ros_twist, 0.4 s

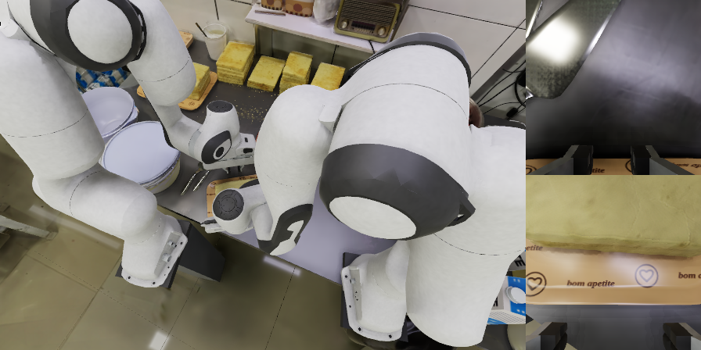R 80 86 37, 13 4 -99, 34 -94 1, 69. L 279 157 37, -14 -5 -99, 34 -94 0, 27. Camera -124 -42 802, 46 10 -88, 19 -98 -2

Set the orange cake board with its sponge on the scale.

right_twist: {linear: {x: 0.001, y: -0.002, z: -0.036}, angular: {x: 0.00, y: 0.00, z: 0.00}}
right_gripper: {position: 0.072}
left_twist: {linear: {x: -0.008, y: -0.004, z: -0.037}, angular: {x: 0.00, y: 0.00, z: 0.00}}
left_gripper: {position: 0.030}
